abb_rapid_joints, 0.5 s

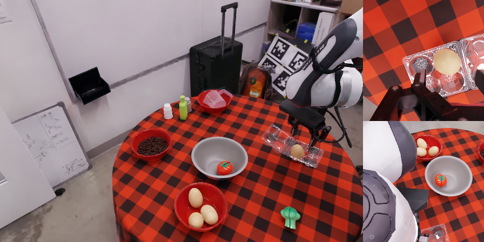R joints 1 35 -23 -126 32 156 53, 484 -229 105, 0 0 -100, 98 -20 0, 63. Camera 292 494 718, 59 -51 -62, -68 -73 -5
MoveAbsJ [1.1,35.4,-23.5,-126.3,31.9,156.0,53.3], vmax, fine, tool0;
g_MoveTo 62.6;

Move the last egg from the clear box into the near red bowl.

MoveAbsJ [0.6,36.3,-23.2,-125.3,32.0,155.8,53.2], vmax, fine, tool0;
g_MoveTo 62.7;
